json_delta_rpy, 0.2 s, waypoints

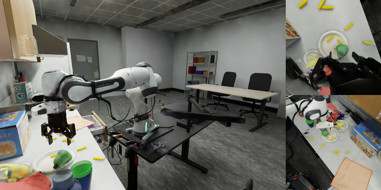R 655 124 238, 1 -5 -100, -71 71 -4, 84. Camera 811 850 612, -68 -70 -21, -71 70 0

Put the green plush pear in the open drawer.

{"arm": {"position": {"x": 5.8, "y": 31.5, "z": 12.6}, "rotation": {"roll": 2.5, "pitch": 0.8, "yaw": 5.5}, "grip": 0.94}}
